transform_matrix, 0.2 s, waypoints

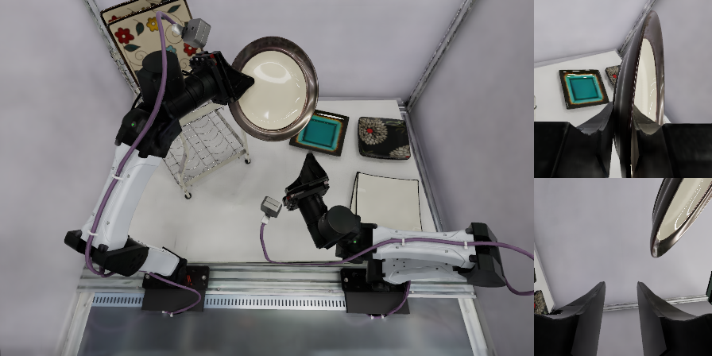R 209 -69 371, 92 39 11, -10 -5 99, 34. L 331 73 518, 75 -66 -7, -57 -69 44, 14. Camera -171 15 969, 49 1 -87, 2 -100 -1
right matrix: -0.390 -0.096 0.916 0.209 0.921 -0.048 0.387 -0.069 0.007 0.994 0.107 0.371; gripper: 0.034
left matrix: 0.343 -0.566 0.749 0.331 0.292 -0.694 -0.658 0.073 0.893 0.445 -0.073 0.518; gripper: 0.014

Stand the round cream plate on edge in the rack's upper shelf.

right matrix: -0.286 -0.031 0.958 0.240 0.958 -0.009 0.285 -0.084 0.000 0.999 0.032 0.308
left matrix: 0.273 -0.619 0.736 0.337 0.275 -0.683 -0.676 0.093 0.922 0.387 -0.016 0.541; gripper: 0.000
